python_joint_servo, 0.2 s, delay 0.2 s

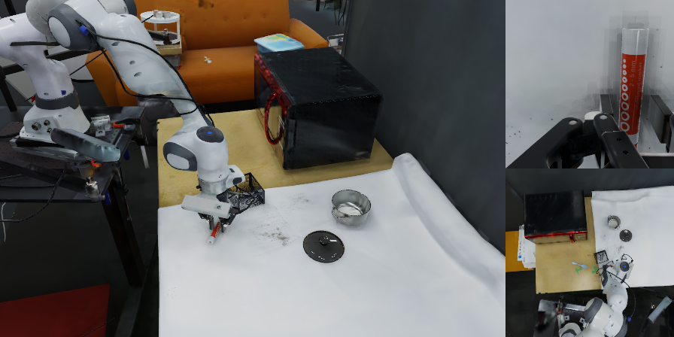R joints -35 59 5 -100 -12 159 -97, 541 -293 18, 0 0 -100, -96 27 0, 35. Camera 670 -1122 899, -2 79 -62, 100 2 0
arm.servo_j([-0.603, 1.029, 0.094, -1.752, -0.203, 2.771, -1.691])
arm.gripper.move(0.035)

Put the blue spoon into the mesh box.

arm.servo_j([-0.618, 0.861, 0.118, -1.887, -0.202, 2.732, -1.684])
arm.gripper.move(0.036)
